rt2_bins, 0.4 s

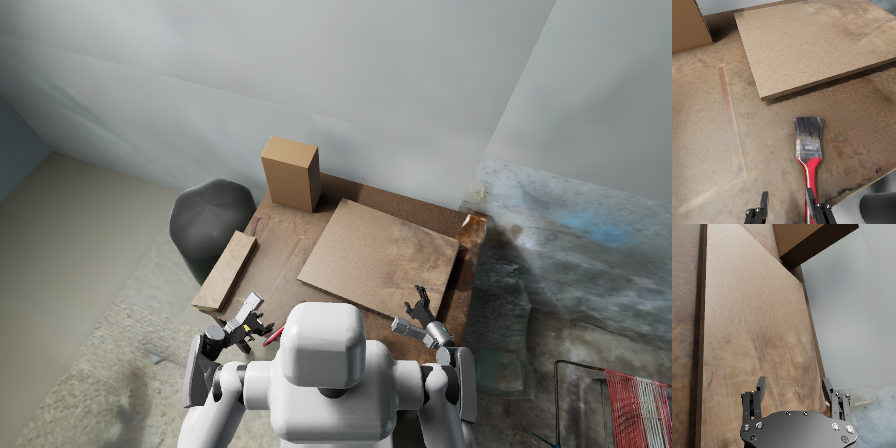R 335 -264 164, 88 28 -40, 48 -37 80, 70. L 278 247 83, 49 -43 -76, -67 -74 -1, 48. Camera -148 -9 1403, 53 1 -85, 0 -100 0

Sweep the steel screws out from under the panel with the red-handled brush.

0 87 149 104 42 98 188 0 106 118 115 132 133 115 96
